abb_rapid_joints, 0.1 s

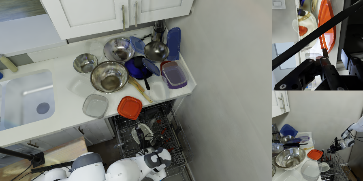R joints -10 27 6 -126 79 99 119, 498 212 42, -1 98 -19, -3 -19 -98, 30. Camera 360 -75 1187, 19 42 -89, 92 -38 1
MoveAbsJ [-10.1,27.0,5.8,-126.1,79.1,99.1,119.2], vmax, fine, tool0;
g_MoveTo 29.7;

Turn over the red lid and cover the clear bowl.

MoveAbsJ [-12.3,38.2,8.1,-120.0,83.3,92.3,112.7], vmax, fine, tool0;
g_MoveTo 30.2;
